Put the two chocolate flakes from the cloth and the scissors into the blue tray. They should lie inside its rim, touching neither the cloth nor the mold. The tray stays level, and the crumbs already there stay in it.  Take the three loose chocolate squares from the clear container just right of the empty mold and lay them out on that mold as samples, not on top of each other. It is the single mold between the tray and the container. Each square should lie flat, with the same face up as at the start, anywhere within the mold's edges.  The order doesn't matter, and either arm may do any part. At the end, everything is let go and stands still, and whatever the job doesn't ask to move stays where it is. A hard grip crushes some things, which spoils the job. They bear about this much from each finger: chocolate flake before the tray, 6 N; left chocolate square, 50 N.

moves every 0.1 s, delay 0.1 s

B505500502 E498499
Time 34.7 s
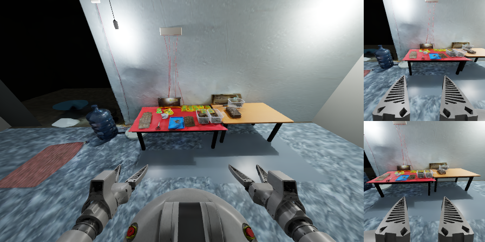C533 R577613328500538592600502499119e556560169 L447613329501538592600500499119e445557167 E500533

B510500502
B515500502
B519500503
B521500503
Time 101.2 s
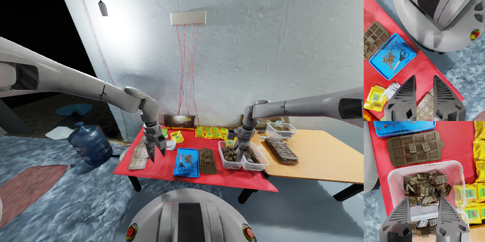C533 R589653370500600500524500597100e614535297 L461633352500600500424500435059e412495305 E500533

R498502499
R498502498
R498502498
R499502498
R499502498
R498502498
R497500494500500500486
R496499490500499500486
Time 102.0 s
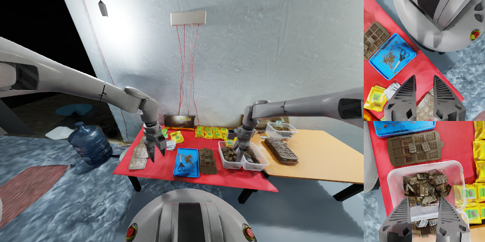C533 R589653369500600500524500597097e614535297 L461633352500600500424500435059e412495305 E500533

R496499490499499500479
R498500490498499500486
R499501491498499500479
R499501492498499500486
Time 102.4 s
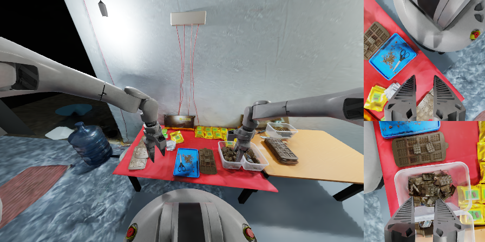C533 R588653366499600499523501597067e615535296 L461633353500600500424500435059e412495305 E500533

R500501494498499500494
R501501493497499500486
R501501492496499500486
R501501493496499500495
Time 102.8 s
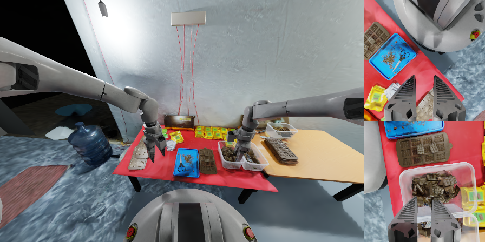C533 R587653364498600496522504597044e615535296 L461633353500600500424500435059e412495305 E500533

R501501495497499500500
R501501496
R502502497
R502502498
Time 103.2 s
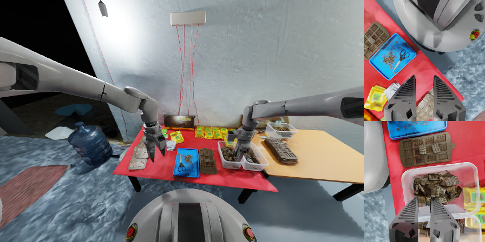C533 R586653363498600493521507598041e614534297 L461633353500600500424500435059e412495305 E500533

R502502498
R502501497
R501501498
hold
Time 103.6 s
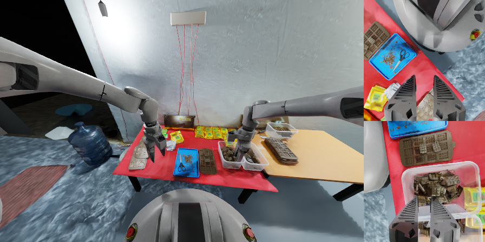C533 R587653363498600493521507598041e614535297 L461633353500600500424500435059e412495305 E500533

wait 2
R500501501
R500501501500500500495
R500501500500500500495
R500501500500500500491
R500501500500500500492
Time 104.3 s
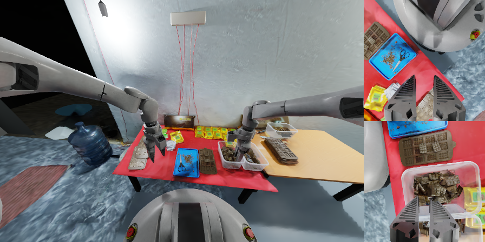C533 R587653363498600493521507598035e614535297 L461633353500600500424500435059e412495305 E500533

R500501500500500500495
hold
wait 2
R500497500
R500494500
